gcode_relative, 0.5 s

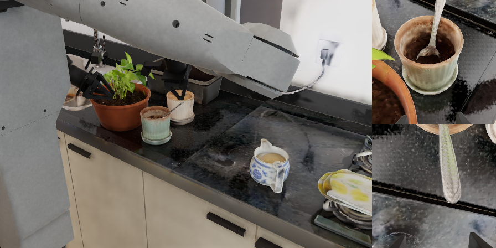R 444 -197 198, 31 3 -95, 87 41 29, 44. L 359 24 160, 48 -72 -50, -83 -56 -1, 33. Camera -400 -844 660, 71 53 -47, 60 -80 0

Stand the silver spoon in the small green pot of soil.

T1 G91 G1 X-1.1 Y-38.6 Z16.2 A5.8 B0.9 C-2.0 S44.6
T2 G91 G1 X0.0 Y0.0 Z0.0 A0.0 B0.0 C0.0 S34.2
